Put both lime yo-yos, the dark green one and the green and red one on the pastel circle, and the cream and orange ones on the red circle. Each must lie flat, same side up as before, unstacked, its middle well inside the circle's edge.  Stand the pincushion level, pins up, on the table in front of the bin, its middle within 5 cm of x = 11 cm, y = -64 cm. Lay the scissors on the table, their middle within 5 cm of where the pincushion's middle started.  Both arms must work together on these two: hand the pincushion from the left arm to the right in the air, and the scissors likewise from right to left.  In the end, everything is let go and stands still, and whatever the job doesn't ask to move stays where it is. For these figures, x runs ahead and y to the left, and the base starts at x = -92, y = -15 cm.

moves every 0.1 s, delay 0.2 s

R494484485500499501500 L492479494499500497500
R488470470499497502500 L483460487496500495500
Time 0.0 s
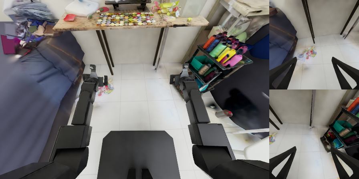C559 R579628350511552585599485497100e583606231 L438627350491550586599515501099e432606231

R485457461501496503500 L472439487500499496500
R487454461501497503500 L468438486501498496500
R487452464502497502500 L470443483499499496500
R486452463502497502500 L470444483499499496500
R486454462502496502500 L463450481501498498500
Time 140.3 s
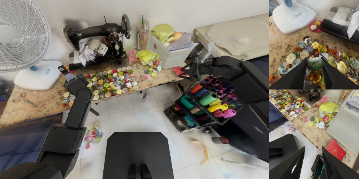C560 R563603336436568535548500588048e628568251 L412615327446564555570499571038e422603233

L540500501500514500490
L541501502500514500490
L541502501500514500490
L540501501500514500490
L541501501499514500490
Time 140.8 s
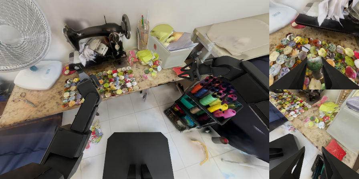C560 R563603336436568535548500588048e628568251 L430615331459563566585499553038e425604233

L540501501499514500490
L540499502500514500490
L540498503501514500490
L540496504501514499490
L541495506501514499490
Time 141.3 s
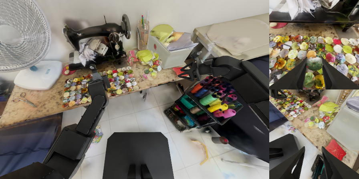C560 R563603336436568535548500588048e628568251 L448616332475565572595500533038e427605234

L540495507502514500490e509501508
L540496506501513500490e510501508
L539499504500513499490
L539500505500514500490
L536500504500513501490
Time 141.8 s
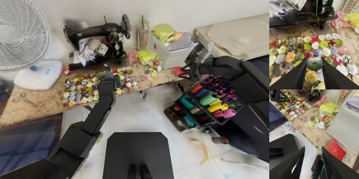C560 R563603336436568535548500588048e628568251 L467615336493564577600499510038e430605238

L539501505500513501490
L539501505500513501490
L538501504500513500490
L537500504500513500490
L538501505500514501490
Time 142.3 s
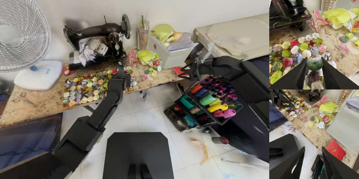C560 R563603336436568535548500588048e628568251 L485615339511564576599499487038e433604245

L538500505501513501490
L537501504500513501490
L538503503499514501490
L536502505500513501490
L536501505500513501490
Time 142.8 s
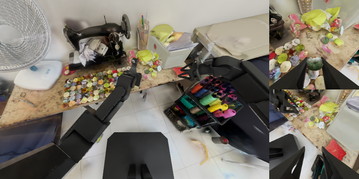C560 R563603336436568535548500588048e628568251 L503615342528564572593499464038e437603254

L535503504500512501490
L531502504500511501490e514495514
L523503501500508501490
L513507505
L506510508
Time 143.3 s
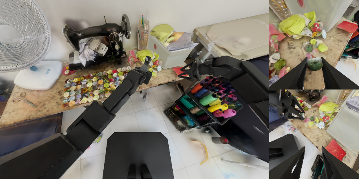C560 R563603336436568535548500588048e628568251 L520615344543563564584499445038e442600262

L505510509
L505506504
L503506501
L502507499
L501509499
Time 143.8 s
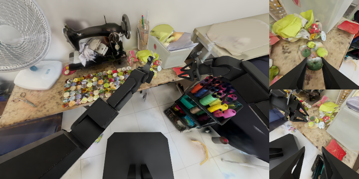C560 R563603336436568535548500588048e628568251 L523618348543563564583499445038e445599265

L502509498
L502509497
L502509496
L502508495
L502506495
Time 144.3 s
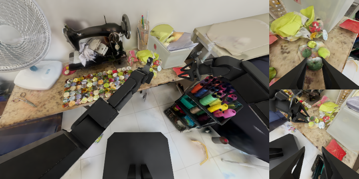C560 R563603336436568535548500588048e628568251 L522620349543563565584499445038e446599265

L503504495e497498502
L503504495e497498502
L501503496
L498501499
L497501500
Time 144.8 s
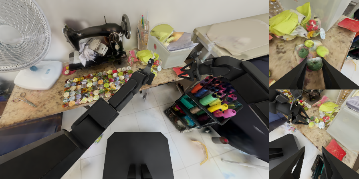C560 R563603336436568535548500588048e628568251 L524622348544563564583498444038e446599265

L498501499
L498501500
hold
hold
hold
L500499500500500500523
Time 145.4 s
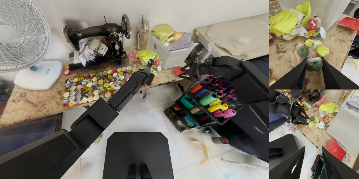C560 R563603336436568535548500588048e628568251 L524622347544564564583499444038e445599265

L500499500500500500523
L500499500500500500520
hold
hold
hold
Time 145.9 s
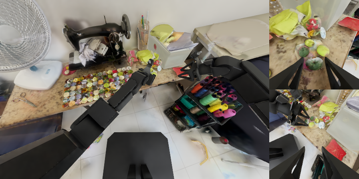C560 R563603336436568535548500588048e628568251 L524622348544564564583499444059e445599265

hold
L500495500
L500491500
L500486500
L500482499
L495480491
L489481484
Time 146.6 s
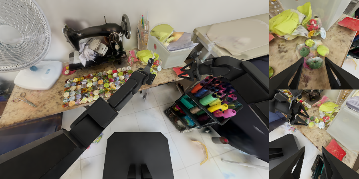C560 R563603336436568535548500588048e628568251 L523620347543565563583499444059e444599265

L485479476
L484481470
L483477469
L483474471
L490482482
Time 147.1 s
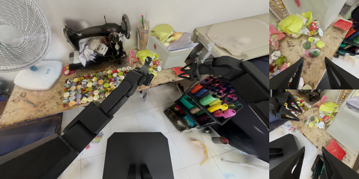C560 R563603336436568535548500588048e628568251 L517611339543565563583500444059e439600261

L495492493
L498498499
L497501499
L497501499
L497501499
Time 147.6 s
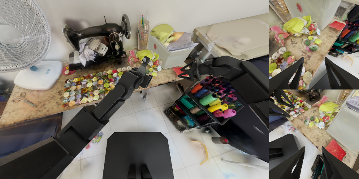C560 R563603336436568535548500588048e628568251 L515606333545563563582500443059e435600258

L498501498
hold
hold
hold
hold
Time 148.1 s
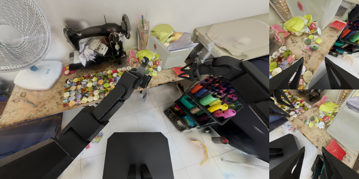C560 R563603336436568535548500588048e628568251 L514606333544564563583499444059e434601257

hold
hold
hold
hold
hold
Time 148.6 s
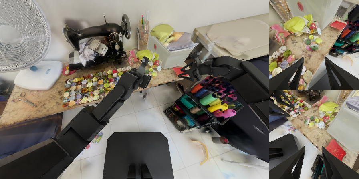C560 R563603336436568535548500588048e628568251 L514606333544564563583499444059e434601257

hold
hold
hold
hold
hold
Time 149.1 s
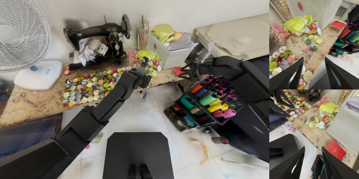C560 R563603336436568535548500588048e628568251 L514606333544564563583499444059e434601257

done
